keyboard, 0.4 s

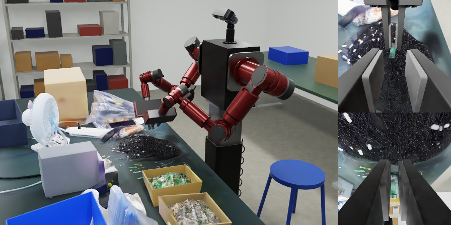R -98 751 1828, 16 86 -49, 96 -2 28, 7. L -73 707 1767, -26 67 69, 94 1 34, 21. Camera 884, 0 34 94, 100 0 0

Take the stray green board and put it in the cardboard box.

R> d4 r2 s3 k1 q3 x4 L> x1
